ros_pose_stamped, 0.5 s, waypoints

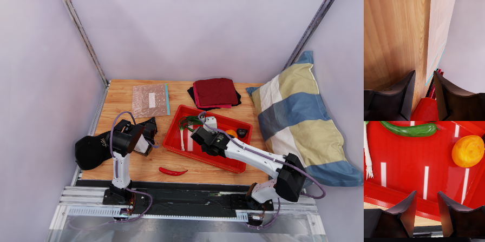R 239 -103 136, 64 -7 -76, 8 -98 16, 35. L 434 216 22, 90 23 -37, 36 9 93, 32. Camera -166 32 995, 53 1 -85, 3 -100 1
right_pose: {position: {x: 0.2392, y: -0.1031, z: 0.1357}, orientation: {x: 0.936, y: 0.066, z: 0.340, w: 0.064}}
right_gripper: {position: 0.0354}
left_pose: {position: {x: 0.4337, y: 0.2165, z: 0.0225}, orientation: {x: 0.508, y: 0.655, z: 0.443, w: 0.343}}
left_gripper: {position: 0.0318}

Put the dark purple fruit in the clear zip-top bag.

right_pose: {position: {x: 0.2818, y: -0.1692, z: 0.1289}, orientation: {x: 0.911, y: -0.167, z: 0.352, w: 0.132}}
right_gripper: {position: 0.0362}
left_pose: {position: {x: 0.4324, y: 0.2159, z: 0.0194}, orientation: {x: 0.514, y: 0.655, z: 0.441, w: 0.335}}
left_gripper: {position: 0.0324}
